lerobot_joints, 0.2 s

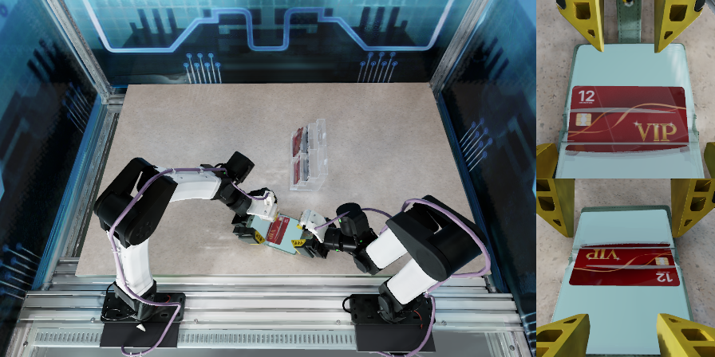R joints 31 91 6 49 -32 -22, 191 -83 24, 31 81 -50, 94 -34 2, 41. L joints -36 109 57 -21 42 66, 222 2 28, -23 -66 -72, -94 34 0, 93. Camera -169 -12 933, 51 1 -86, 1 -100 -1
{"right_j1.pos": 31.3, "right_j2.pos": 90.9, "right_j3.pos": 5.5, "right_j4.pos": 49.4, "right_j5.pos": -31.5, "right_j6.pos": -22.5, "right_grip.pos": 44, "left_j1.pos": -36.3, "left_j2.pos": 108.9, "left_j3.pos": 56.7, "left_j4.pos": -21.0, "left_j5.pos": 42.1, "left_j6.pos": 66.0, "left_grip.pos": 100}

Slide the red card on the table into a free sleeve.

{"right_j1.pos": 31.5, "right_j2.pos": 89.8, "right_j3.pos": 6.0, "right_j4.pos": 46.3, "right_j5.pos": -31.0, "right_j6.pos": -22.6, "right_grip.pos": 45, "left_j1.pos": -36.5, "left_j2.pos": 109.0, "left_j3.pos": 56.6, "left_j4.pos": -20.3, "left_j5.pos": 42.8, "left_j6.pos": 65.9, "left_grip.pos": 100}
